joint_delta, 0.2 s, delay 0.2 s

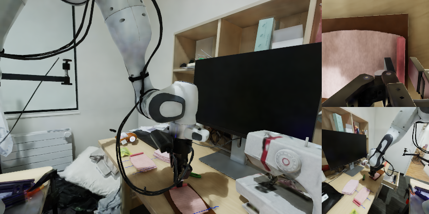R joints -12 29 3 -127 -3 155 7, 530 -81 34, -3 1 -100, 22 98 0, 22. Camera 206 -477 374, 52 84 -15, 85 -52 3

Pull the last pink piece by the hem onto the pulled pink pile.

R504529494509488536501499
